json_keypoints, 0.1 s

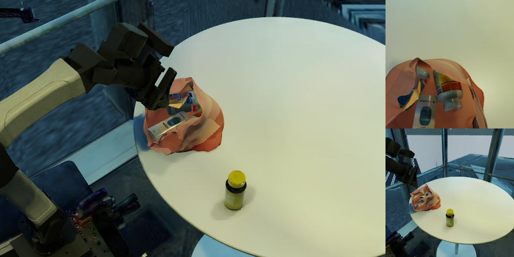R 347 17 232, 75 2 -66, 1 -100 -2, 63. Camera -128 -673 1093, 42 50 -76, 77 -64 1
{"arm": {"points": [257.1, 14.6, 311.0, 346.9, 58.5, 232.7, 348.0, -24.1, 231.4]}}

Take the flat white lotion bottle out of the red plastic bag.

{"arm": {"points": [274.0, 37.2, 288.4, 356.4, 80.8, 202.6, 353.7, -0.2, 197.3]}}
